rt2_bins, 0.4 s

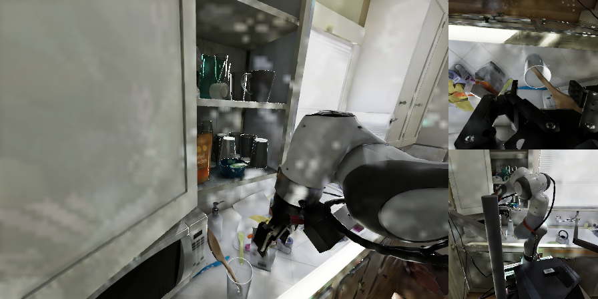R 417 166 485, 18 -2 -98, 24 97 2, 77. Camera 298 494 827, 65 -71 -27, -73 -69 4

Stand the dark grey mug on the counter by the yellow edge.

0 144 89 218 125 94 113 62
